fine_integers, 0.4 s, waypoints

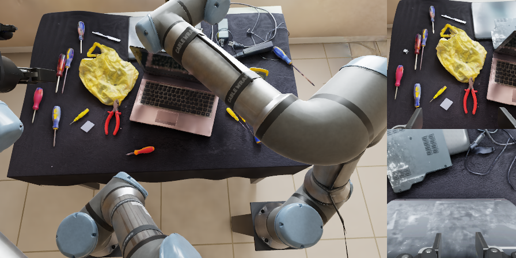R 587 2 245, 0 0 -100, -25 -97 0, 44. L 373 366 414, 47 0 -89, -1 -100 -1, 88. Camera 23 -15 953, 35 -1 -94, -4 -100 0
58721,176,24516,31147,-3901,-25,4414,37278,36627,41396,-30454,246,-7515,8760

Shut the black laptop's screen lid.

56113,800,22824,31163,-3903,-13,4147,37279,36627,41398,-30454,246,-7516,8760
